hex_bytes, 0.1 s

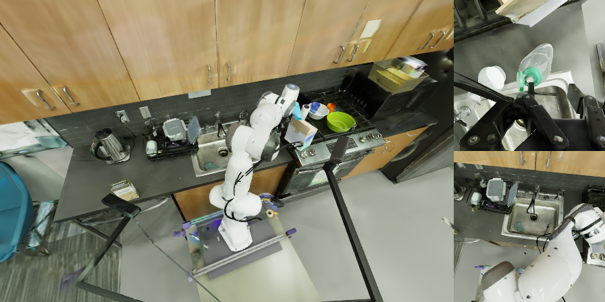R 348 890 930, 1 99 12, -3 12 -99, 50. Camera 1269, 0 77 64, 100 0 0

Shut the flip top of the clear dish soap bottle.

7FC8027FE800800800720
